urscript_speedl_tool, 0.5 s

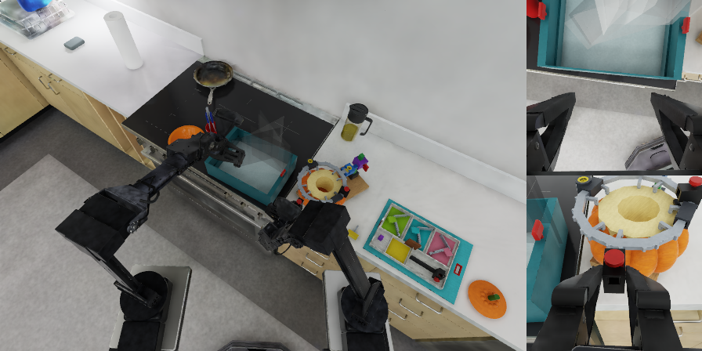R 130 921 427, 51 40 76, 82 3 -57, 22. L -108 778 536, 21 88 43, 90 -1 -43, 78. Camera 1082, 1 86 51, 100 -1 0

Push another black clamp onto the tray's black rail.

speedl(in_tool([0.051, 0.064, -0.007, 0.44, -0.49, 0.00]), a=5) # right
rq_move(255) # right
speedl(in_tool([0.000, 0.000, 0.000, 0.00, 0.00, 0.00]), a=5) # left
rq_move(0) # left
